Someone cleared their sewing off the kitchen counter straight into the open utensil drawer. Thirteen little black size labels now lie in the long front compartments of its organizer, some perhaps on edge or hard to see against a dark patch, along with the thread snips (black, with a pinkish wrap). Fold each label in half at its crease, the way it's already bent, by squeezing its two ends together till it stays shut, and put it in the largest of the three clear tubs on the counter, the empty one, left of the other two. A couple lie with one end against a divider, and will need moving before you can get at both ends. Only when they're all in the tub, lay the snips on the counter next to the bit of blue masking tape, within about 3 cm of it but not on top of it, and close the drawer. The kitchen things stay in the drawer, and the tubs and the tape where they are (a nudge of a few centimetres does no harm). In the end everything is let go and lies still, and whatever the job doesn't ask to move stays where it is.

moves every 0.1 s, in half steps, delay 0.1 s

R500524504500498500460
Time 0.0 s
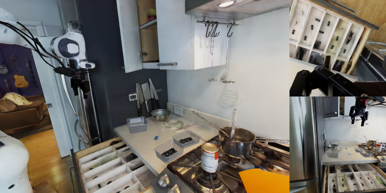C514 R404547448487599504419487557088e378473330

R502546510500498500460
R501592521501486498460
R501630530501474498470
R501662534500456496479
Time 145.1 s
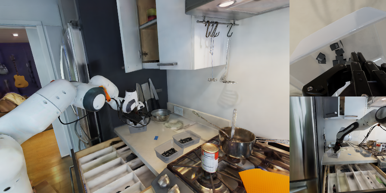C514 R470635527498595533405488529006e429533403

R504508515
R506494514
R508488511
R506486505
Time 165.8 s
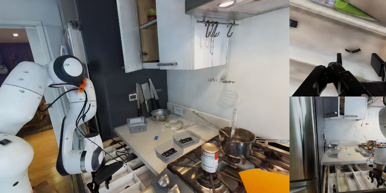C514 R429672404500600500434500425054e416506396

R498558499
R500552500
R500544500
R501534503
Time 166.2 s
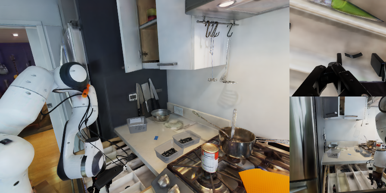C514 R429678404500600500433500425054e417512400

R501524503
R501516503
R499510502
R499508502
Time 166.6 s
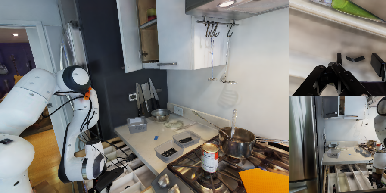C514 R429681404500600500434500425054e417515402

R499506502
R499506502
R497504501
R498504499
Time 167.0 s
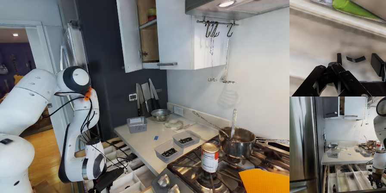C514 R429681404500600500433500425054e417516402

hold
hold
hold
hold
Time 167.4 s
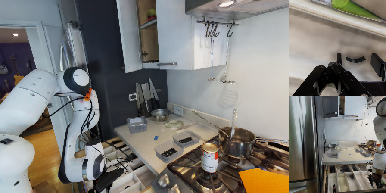C514 R429682404500600500434500425054e417516402

hold
R500498500500502500460
R500500500500502500460
R500500500500500500460
R500500500500500500460
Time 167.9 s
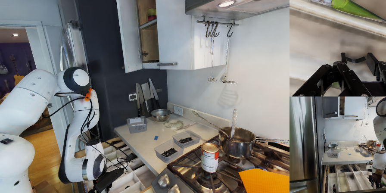C514 R429682404500600500433500426031e417516402

R500500500500500500469
R500500500499500502479
R500500500499500502489
hold
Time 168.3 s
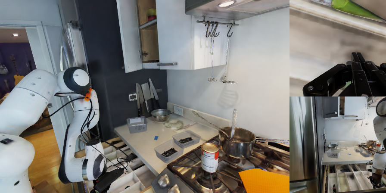C514 R429682404500600500433500426004e417516402

hold
hold
hold
hold
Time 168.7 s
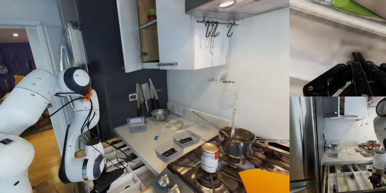C514 R429682404500600500433500426004e417516402

R502476501
R502454505
R509412527
R516376545
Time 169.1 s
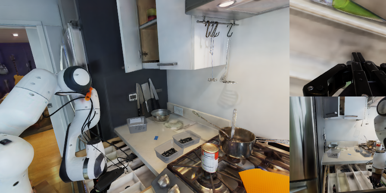C514 R429680406499600499433499425004e419511397

R525348572503502499497
R534332586504504497497
R540334600507510499497
R544346606507512499497
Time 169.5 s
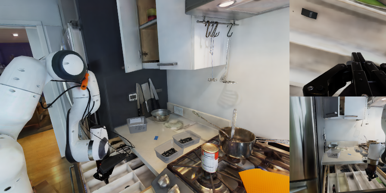C514 R434660420499600501431500428003e422496380

R543368612507516504497
R536386618506520505497
R533402629509524509497
R532412636511528510497
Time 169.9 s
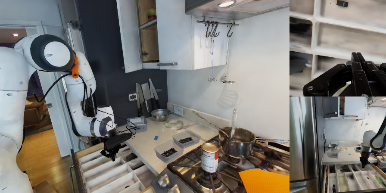C514 R443639438499600505422503437003e421486367

R535420642513530511497
R538426645514534511497
R539436653514536513497
R537446661513538515497
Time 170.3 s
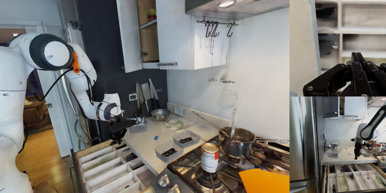C514 R451625459499599513413505452003e421486367

R537460671513538515497
R536470678514538518497
R538484681512536517497
R541496685511532514497
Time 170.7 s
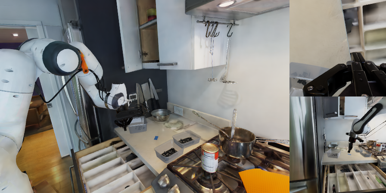C514 R459614482498598521405504470003e425492373

R544516688509528513497
R544532693507522512497
R542566683505516509497
R541594676501510507497
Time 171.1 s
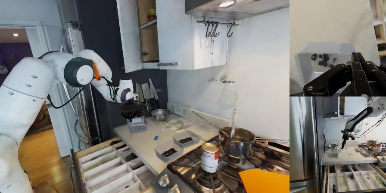C514 R468612505496596526401501483003e430506385

R529618641500504504497
R522630615
R511614583
R502594559
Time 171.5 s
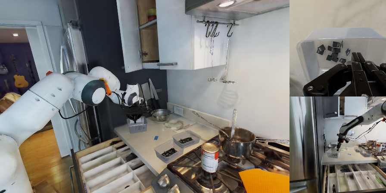C514 R473627520494596527401498486003e434525396

R493568541
R489548532
R485530526500496496497
R482522523498494495497
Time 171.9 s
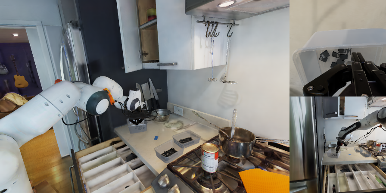C514 R474634522494596528401497488003e434534400

R479518521498494495497
R478518518497494496497
R478520518497494496497
R479520516497494496497
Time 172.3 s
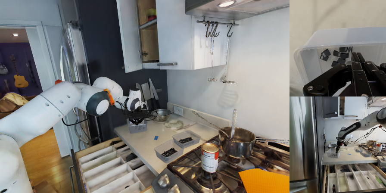C514 R474634523494596527401498487003e434535401

R479520516499496497497
R485514513
R495506506
R504500502
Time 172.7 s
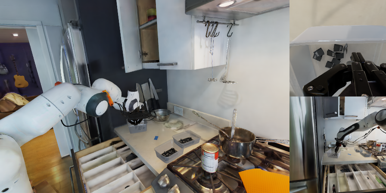C514 R471637525495596526401499485003e432537402

R507496499
R505496498
hold
R496498498
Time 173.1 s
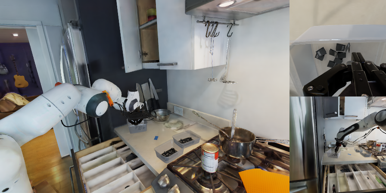C514 R472637525496596526401500485003e432537403

R496500498
R496500498
R496500498
R496500498
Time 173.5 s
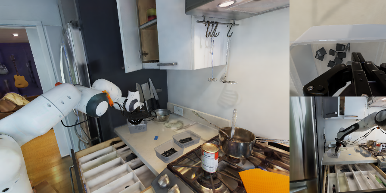C514 R472637525495596527401499486003e432537403

R496500498
R496500498500498500514
R496498498500498500513
R498476495500498500511
R501454494
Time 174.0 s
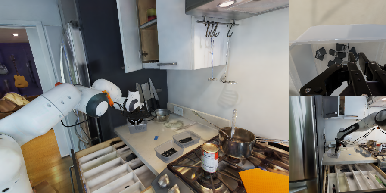C514 R472636525495596527401499485017e432536402

R504416473
R507384450
R499384402494498499500
R489396359489494499500
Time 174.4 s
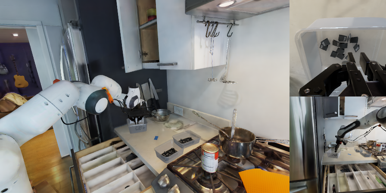C514 R475625524495595530401500485017e433528398

R478440318486490497500
R468476293484486497500
R462514281481482493532
R459536279480480490532
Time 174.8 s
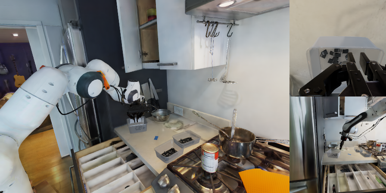C514 R473619498494597522403499477025e433508385

R457552288480476490528
R457558296481474489519
R461566305479474488510
R468572311480474486500
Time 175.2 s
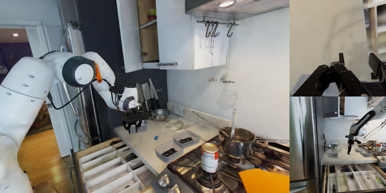C514 R468629475493599513406498466048e432499377

R472578320482474487500
R476584326484476488500
R479592334486480489500
R480598341490482488500
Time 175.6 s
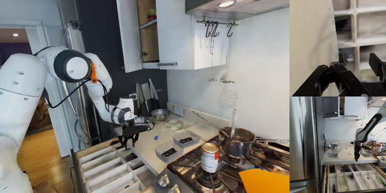C514 R464644450496600503411498455048e431497374

R480606354494488490500
R478616367496492494500
R480626390
R482632409
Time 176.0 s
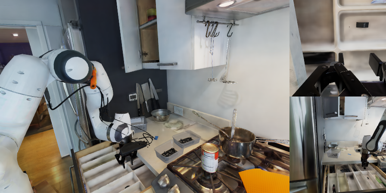C514 R462660428498600500414498450048e435500375

R486620438
R491606460
R495578482
R504554497
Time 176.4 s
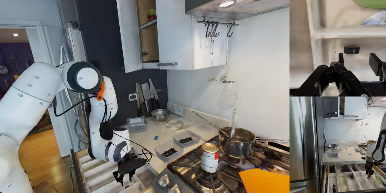C514 R459677418497600499414497449048e439510381

R510534507501502494500
R511522510501502494500
R511512510
R509506509
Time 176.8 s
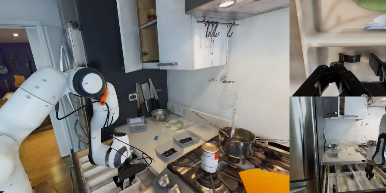C514 R459682418498600499414498449048e440514385

R508504506
R507502504
R507502504
R505502503
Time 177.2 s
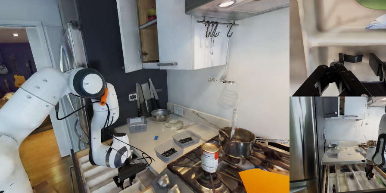C514 R459682419499600499414499449048e439515385

R503502504
hold
hold
hold
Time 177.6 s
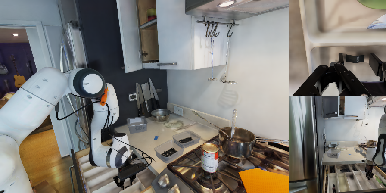C514 R460682419500600500413500450048e439515386

hold
hold
R500500500502500501460
R500502500502500501460
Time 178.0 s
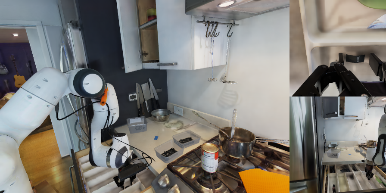C514 R460682419500600500413500450044e439515386

R498502499500500500460
R499502497499500502466
R499502497499500502475
R501502498500500500485
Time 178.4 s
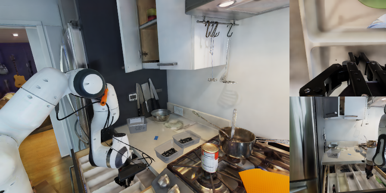C514 R460682419500600500413500450006e439515386

R501500498500500500495
R501500498500500500495
R501500498500500500495
hold
R502478501
R500454504
R503408521
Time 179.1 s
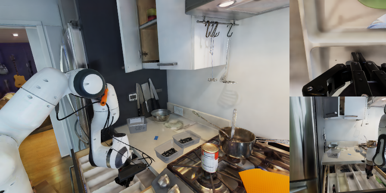C514 R460682419500600500413500451006e439514385

R500366536
R499334557499502502495
R497318570499506502495
R495322584502516505495
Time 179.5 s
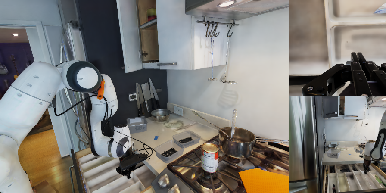C514 R463665430500600502412502453006e436504378

R490336593505524507495
R490354607510532512495
R493370619512540512495
R496386632515548514495
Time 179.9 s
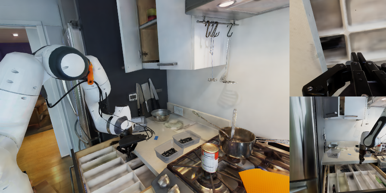C514 R464642447499600509406502467006e430494372

R498398641517556515495
R496408649518560518495
R497416657520562519495
R494430668520562519495
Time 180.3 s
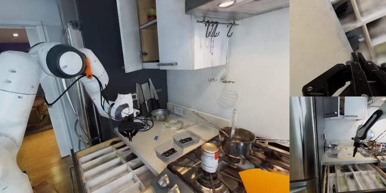C514 R467626469498598521400499497006e427493373

R494442677522560519495
R495462684519556520495
R502476688517552520495
R505500691514544516495
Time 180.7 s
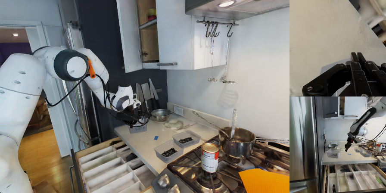C514 R468616494500594533404491526006e427498381

R507518695511538514495
R505550685507526512495
R505576676505518509495
R506592643501510507495
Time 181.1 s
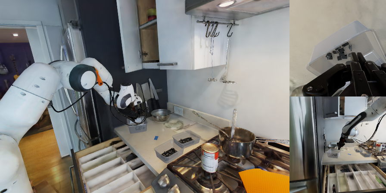C514 R470620518501592538410484540006e427513393

R506598614500504504495
R504582582
R502560559
R499538544
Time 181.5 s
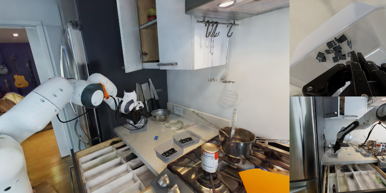C514 R471634530500592539411482542006e428530403

R495522533
R490508526
R488502521
R485498517
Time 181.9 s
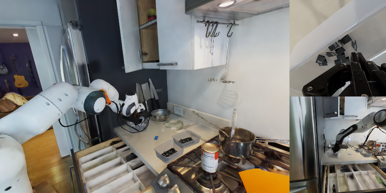C514 R472637532501592540411482543006e428536405

R484496514
R482496514
R483498512
R483498512
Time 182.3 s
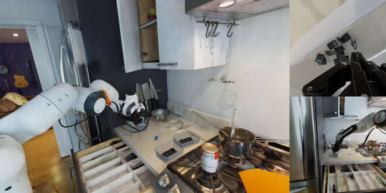C514 R472637533500592539411483542006e428537405

R489500508
R496502505
hold
R504500497
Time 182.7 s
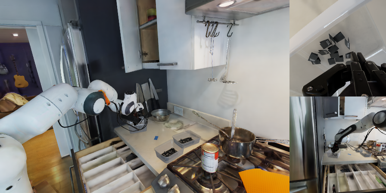C514 R470637534500592538411483542006e427538406

hold
hold
hold
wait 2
R498498499502500501514
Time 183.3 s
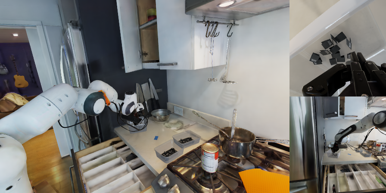C514 R471637534501592538411483542006e427538406

R498496499500500500511
R502476496500500500509
R504454493
R490418480
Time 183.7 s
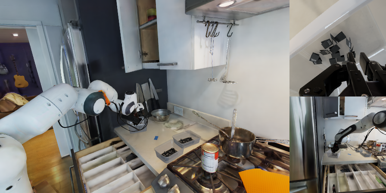C514 R471636534501592539411483542016e427536406

R474392463
R430394433494504504500
R393406405488508505500
R357442383481518506500
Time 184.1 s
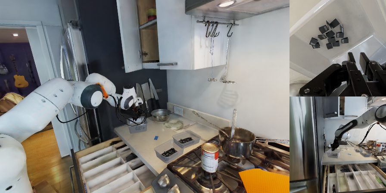C514 R467621532501592539412482544016e424525403

R336472371478524505500
R331504367473534505520
R337524365471538504520
R347540367470542503516
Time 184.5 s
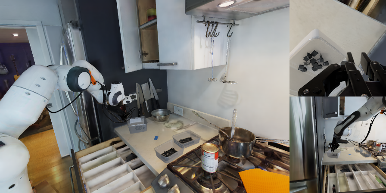C514 R442619520500596528420483558029e413509399

R356550372468544502507
R364562378468544502500
R369568385468544502500
R376578393472538502500
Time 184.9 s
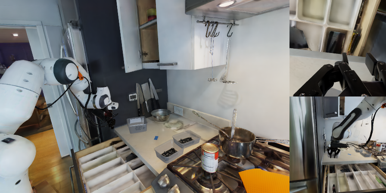C514 R418629506500599512436491576036e402503398

R383588398475532501500
R392602407480524499500
R397616414487516498500
R412632430495510497500
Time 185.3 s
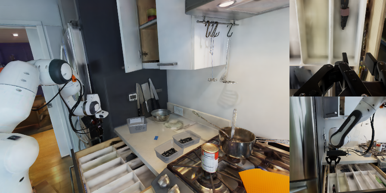C514 R399642493499600501447499585036e394505401

R424642441
R450636456
R470624470
R488594483
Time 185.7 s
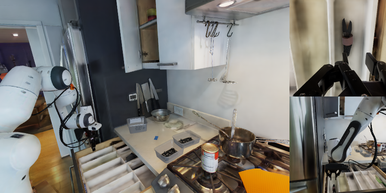C514 R388662486499600499449500586036e390512406

R499568493
R503536504
R503516508
R501506507
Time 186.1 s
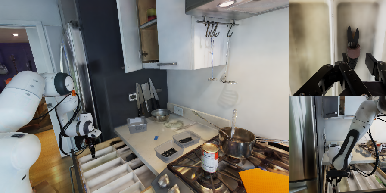C514 R388671484499600499450500586036e389517409

R500504504
R500504500
R501506498
R499506497
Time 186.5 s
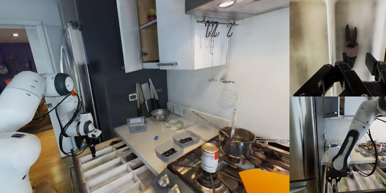C514 R387670485499600500450500586036e389518410

R501504498
hold
hold
hold
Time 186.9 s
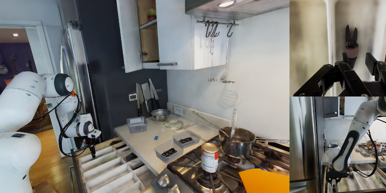C514 R387671485500600500449500586036e388518410

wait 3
R498508499499496502500
R497520501499492502500
R497534501499490502500
R496548503499490502500
R496550507499490502500
